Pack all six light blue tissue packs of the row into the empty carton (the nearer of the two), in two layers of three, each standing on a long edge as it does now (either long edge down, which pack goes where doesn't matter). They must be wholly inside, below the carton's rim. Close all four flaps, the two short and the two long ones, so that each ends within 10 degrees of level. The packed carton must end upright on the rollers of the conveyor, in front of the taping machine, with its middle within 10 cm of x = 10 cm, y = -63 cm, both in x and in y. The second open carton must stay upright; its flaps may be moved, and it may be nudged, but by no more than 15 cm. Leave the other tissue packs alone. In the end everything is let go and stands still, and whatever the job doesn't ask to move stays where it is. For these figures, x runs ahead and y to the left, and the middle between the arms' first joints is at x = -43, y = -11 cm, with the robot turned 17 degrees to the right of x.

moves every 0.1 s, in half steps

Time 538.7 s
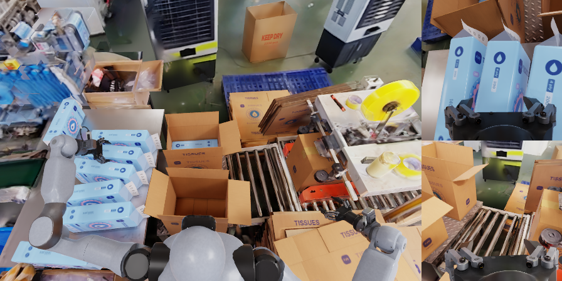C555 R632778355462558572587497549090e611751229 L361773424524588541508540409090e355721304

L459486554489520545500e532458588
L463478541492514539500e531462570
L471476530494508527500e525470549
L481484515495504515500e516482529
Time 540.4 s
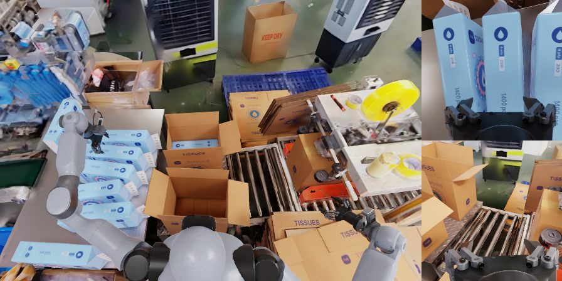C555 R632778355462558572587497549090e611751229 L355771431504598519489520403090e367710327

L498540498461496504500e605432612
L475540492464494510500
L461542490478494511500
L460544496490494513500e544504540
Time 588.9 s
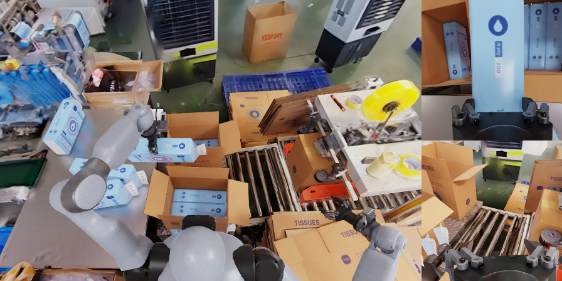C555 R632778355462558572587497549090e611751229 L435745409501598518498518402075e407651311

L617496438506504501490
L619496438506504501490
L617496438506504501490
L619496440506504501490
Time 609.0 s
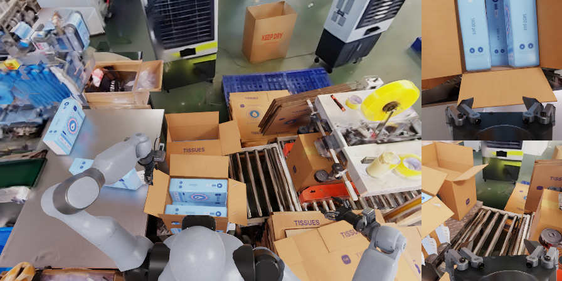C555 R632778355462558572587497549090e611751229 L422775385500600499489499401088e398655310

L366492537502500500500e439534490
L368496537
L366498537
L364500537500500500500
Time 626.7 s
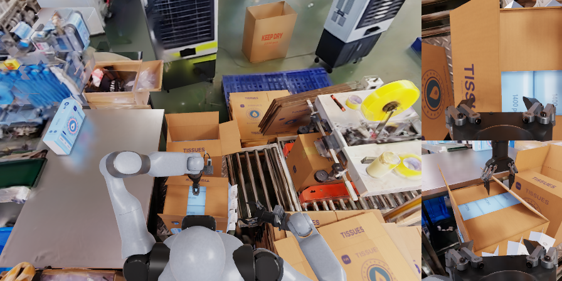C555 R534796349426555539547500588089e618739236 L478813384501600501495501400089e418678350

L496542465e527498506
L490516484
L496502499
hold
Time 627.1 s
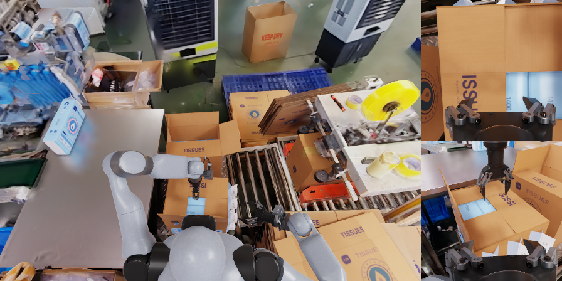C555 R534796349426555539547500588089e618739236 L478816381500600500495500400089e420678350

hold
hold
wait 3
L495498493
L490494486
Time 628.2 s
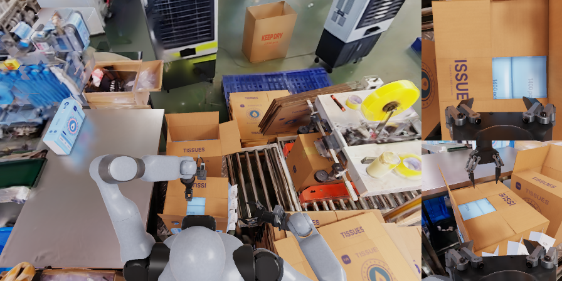C555 R534796349426555539547500588089e618739236 L468802374500600499494499400089e418663336

L443394452498500500500e472420384
L456402436494500501500e491424381
L478426409489500502500
L504446387484500501500
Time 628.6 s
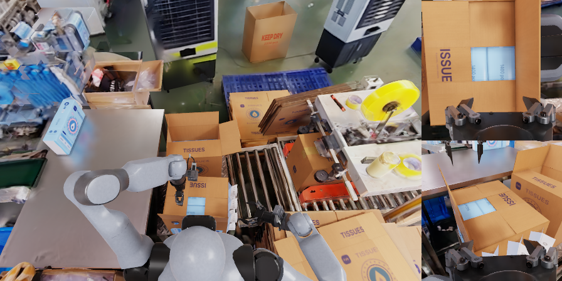C555 R534796349426555539547500588089e618739236 L462785358500600492495492400089e414651316

L513470393482502501500e523468443
L516482413486502502500e534472455
L504522450491500503500
L502558476
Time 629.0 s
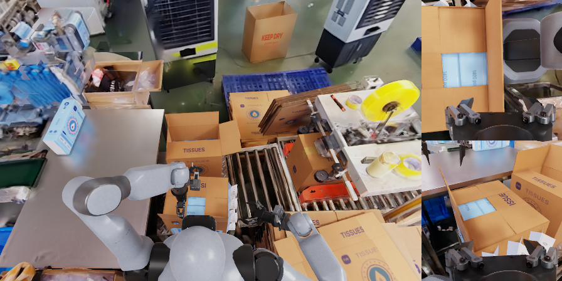C555 R534796349426555539547500588089e618739236 L464785344500599484494484401089e418648312

L501584494
L499594506e531534584
L501576547508500501500e525534573
L503552582518500501500
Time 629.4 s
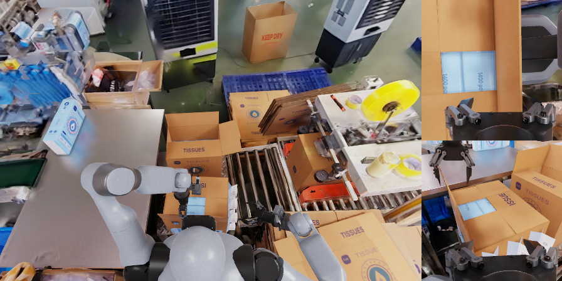C555 R534796349426555539547500588089e618739236 L465801350499599488494488401089e422654326

L506542598520500499500
L504544598518500499500
L504552578511498498500e499546559
L503558557504498499500e494554562
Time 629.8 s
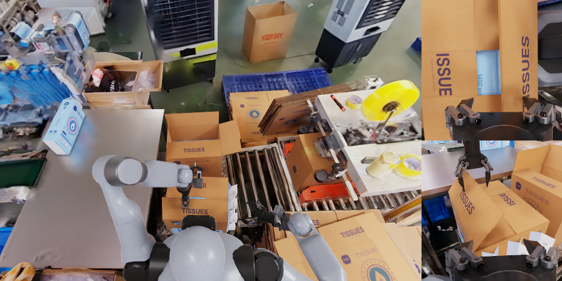C555 R534796349426555539547500588089e618739236 L466811368500600499494499400089e424660336

L500554536
L499544528
L481510507500500488500
L463484488500500476500e396500465
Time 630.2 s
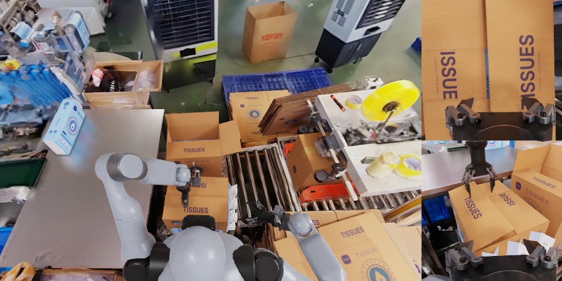C555 R534796349426555539547500588089e618739236 L464816372506600500493500400089e418667340

L430470472497498467500e347500429
L415470462496498463500
L396490465497496467500
L391508472498496473500
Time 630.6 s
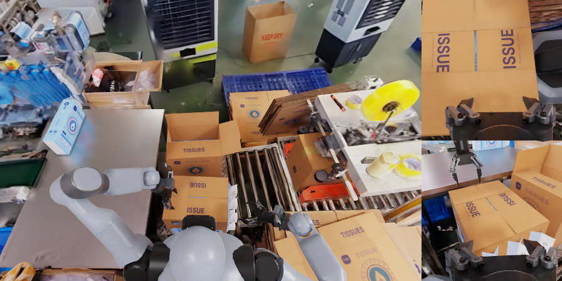C555 R534796349426555539547500588089e618739236 L447813365530595498493500400089e390669324

L393520475498496477500
L395520483497496481500e412548431
L423516489498496488500e437540451
L449510500501496492500
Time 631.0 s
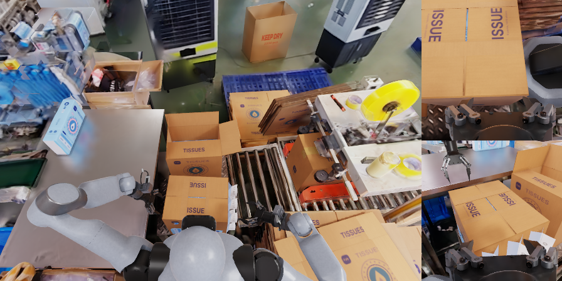C555 R534796349426555539547500588089e618739236 L430816361541591497494500400089e374676312

L478502500
L489502502
hold
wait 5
R499514496498504500500 L502514500
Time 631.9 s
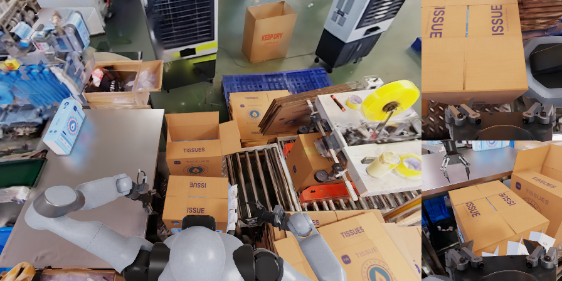C555 R534796349426555539547500588089e618739236 L427817362542591498494500400089e373678311

R497528491498506502500 L504528501
R495556481493510503500 L506548499
R496578475491512505500 L506560499
R495588467489514506500 L505566497
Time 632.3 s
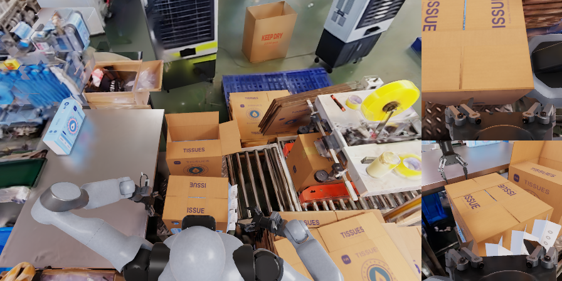C555 R533808346428555542553504585089e618738235 L429826362542591498494501400089e372683317

R499592467487516504500 L504566499
R497592467487516504500 L504564499
R495592467489514504500 L504564499
R497592467489514504500e501520506 L511544498e496538524
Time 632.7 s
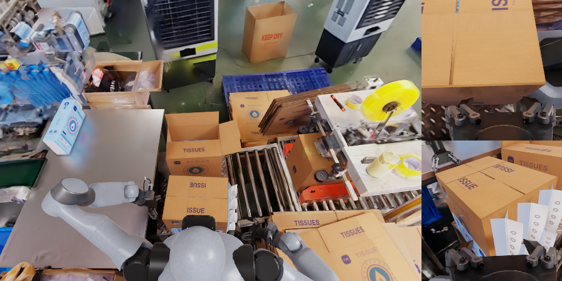C555 R532826340431556546561511578089e618738236 L430838362542591498494500400089e372691325

R499592469489514504500e499530506 L519524497e497524516
R498590473489516504500 L522506502
R497592471489516504500 L523498498
R487582478487518504500 L529492495
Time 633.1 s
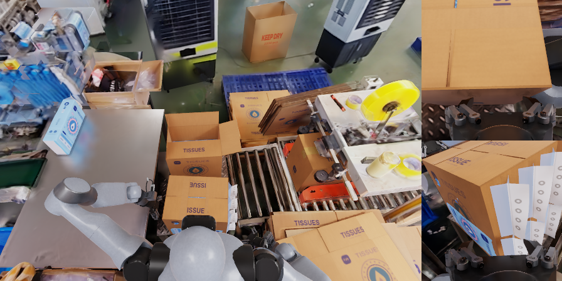C555 R531843334435558549569519570089e617744237 L431841362540592498495500400089e372693326

R482574483487520506500 L535488494
R479548493489516506500 L539488494
R482536497491514503500 L541488495499500494500
R483524503493514503500 L541490495499500494500
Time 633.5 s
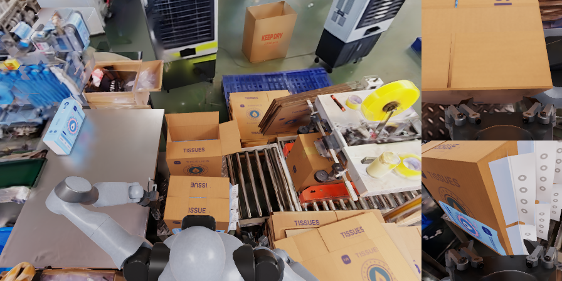C555 R527853332438560552575526560089e613753234 L433840362539592498496499400089e373693327

R480522501491512505500 L541490495501500494500
R479520503491514505500 L541490495501500494500
R479518507491514503500e467536476 L542490493499502492500
R475518504491514505500 L541490495499502494500
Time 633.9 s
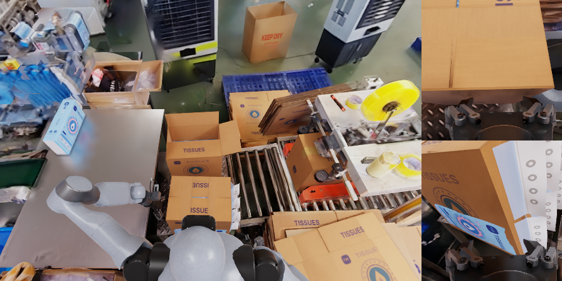C555 R523857332442562553580531551089e608760230 L436840362540592499497500400089e373693328

R474512510493514505500 L539490494501502494500
R472514508491516505500 L542490493501500494500
R472512508491516505500 L542490493499500494500
R470510507491514505500 L540490492499500494500
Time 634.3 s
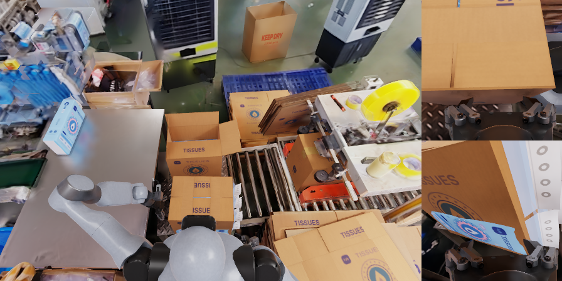C555 R519861333446564555584536540089e601767227 L439840362540592499499500400089e374693329

R472510508493514505500 L537490494501502494500
R472510508493514505500 L539490494501502494500
R471514505491514505500 L539490494499500494500
R472514508491514505500 L542490493499500494500
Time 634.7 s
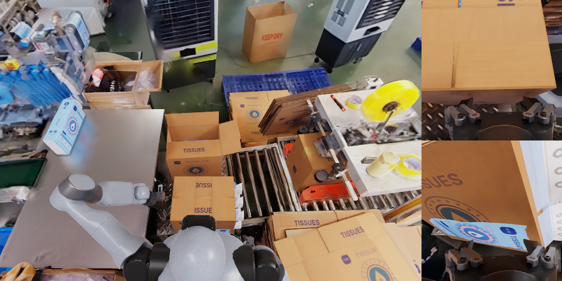C555 R513863335450566556586540530089e594773224 L441840362540592499500500400089e375694330

R472512508491514505500 L539490494501502494500
R473514506491516505500 L539490494501502494500
R473514506491516505500 L539490494499500494500
R473516504491514505500 L539490494499500494500
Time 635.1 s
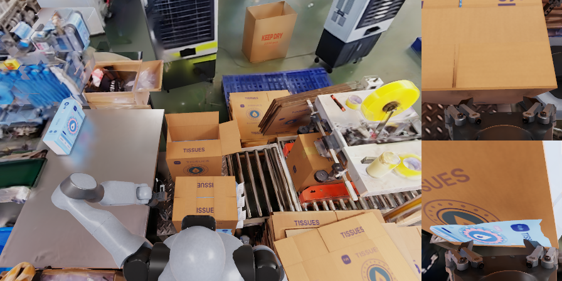C555 R508866335454568557588544518089e586778222 L444840361540592500501499400090e375694331

R473516506491514505500 L537490494501502494500
R473516506489514504500 L537490496e498508502
R473516506491514505500 L539490494501500494500
R475514506493512505500 L541490495501500494500
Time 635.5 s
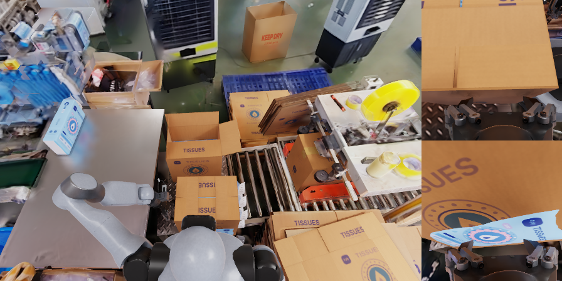C555 R504868336457571557588547508089e578782220 L446840362539592501502500400090e375695332

R477514504491512505500 L540490492499500494500
R487508504496508501500 L537490496499502494500
R491502503e507504509 L535490496501502494500
Re515502510 L531490495
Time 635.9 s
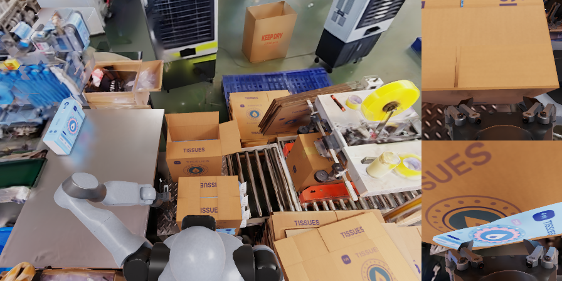C555 R501870337459572557588548502089e574785220 L449840361540592501503500400090e376696333

L527490494
L523490496
L523490496
L523490496
L523490496
L523490496
L523490496
R502500512 L523492496
R504500525 L521492495
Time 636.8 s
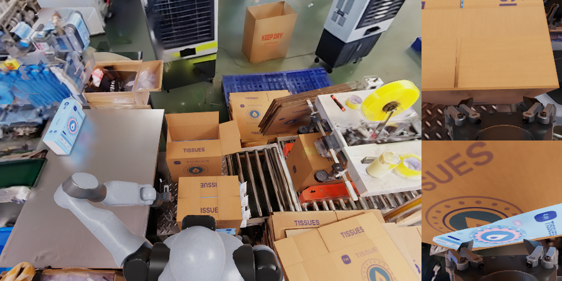C555 R501870338459572556588548502089e575786222 L449840361540592501503500400090e376696333

R508498536 L521492495
R508498538 L519494495
R507496532e518516529 L519494495
R506494523e526510528 L517494495
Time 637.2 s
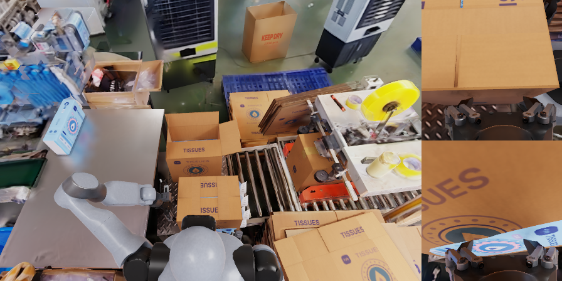C555 R502870344459572556587549501090e576789226 L449840361540592501503500400090e376696333

R509492522 L517494495
R510488528 L515494494
R513486532 L518494499
R516486537e524506526 L520496501
